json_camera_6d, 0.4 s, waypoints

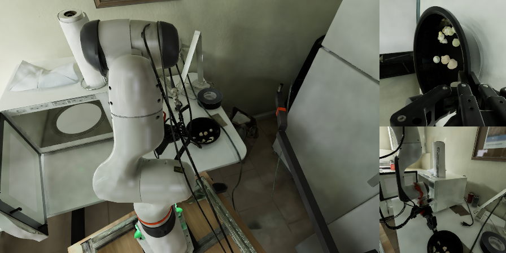R -14 42 1047, 80 14 58, -49 70 51, 8. Camera 862, 0 -67 -74
{"arm": {"position": [-0.014, 0.042, 1.047], "rotation": [0.336, 0.695, -0.635, -0.491, 0.705, 0.512], "gripper": 0.008}}

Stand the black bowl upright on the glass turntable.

{"arm": {"position": [-0.014, 0.015, 1.018], "rotation": [0.334, 0.694, -0.638, -0.491, 0.705, 0.511], "gripper": 0.000}}
